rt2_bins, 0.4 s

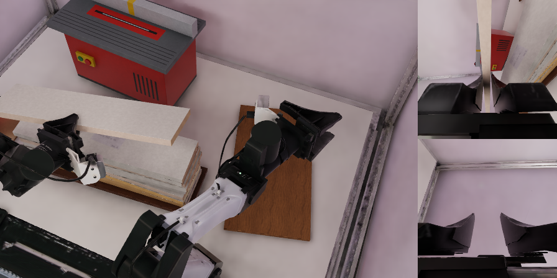R 326 -491 293, 89 -46 -1, 1 -1 100, 59. L 162 11 297, 93 -28 -22, -26 -13 -96, 15. Camera -309 -439 1073, 55 18 -82, 31 -95 0

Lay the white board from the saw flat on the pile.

0 128 128 128 128 128 128 70 124 125 95 132 125 123 255
